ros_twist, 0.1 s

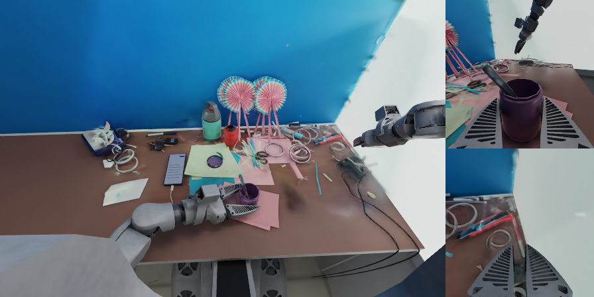R 410 -552 78, 53 -21 -82, -19 -97 13, 23. L 188 -68 48, 36 -89 -29, -93 -37 0, 83. Base. Head 0 47. Camera -113 26 627, 68 0 -74, 0 -100 0

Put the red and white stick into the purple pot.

right_twist: {linear: {x: 0.004, y: 0.018, z: -0.084}, angular: {x: -0.03, y: 0.17, z: 0.08}}
right_gripper: {position: 0.024}
left_twist: {linear: {x: 0.000, y: 0.000, z: 0.000}, angular: {x: 0.00, y: 0.00, z: 0.00}}
left_gripper: {position: 0.042}
cmd_vel: {linear: {x: 0.000, y: 0.000}, angular: {z: 0.00}}
head: {pan: 0.00, tilt: 0.00}
